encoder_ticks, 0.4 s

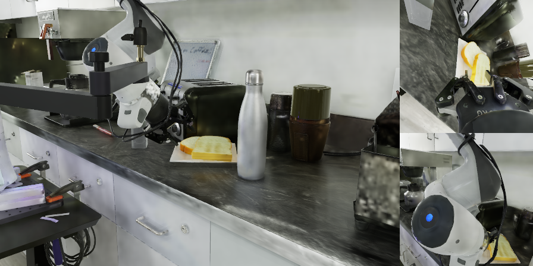R joints -8 11 -45 -141 93 136 -10, 402 -371 79, 74 3 -67, 58 -54 61, 55. Camera -230 -1085 332, 67 69 -25, 72 -70 0
1952,2171,1537,448,3105,3599,1937,55

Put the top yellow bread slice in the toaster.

1940,2240,1562,472,3250,3597,1927,55
